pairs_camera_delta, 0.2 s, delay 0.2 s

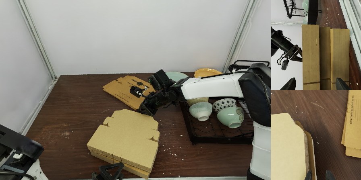R 25 91 752, -58 41 70, 46 -55 70, 22. L -52 281 563, 71 -34 62, -5 85 53, 62. Camera 654, -2 -76 -65

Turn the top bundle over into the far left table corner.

R: position x=-12 y=+30 z=-21 rotation rx=-5.3 ry=-4.1 rz=-3.1 grip=+1 | L: rotation rx=+0.0 ry=+0.1 rz=+0.2 grip=+1
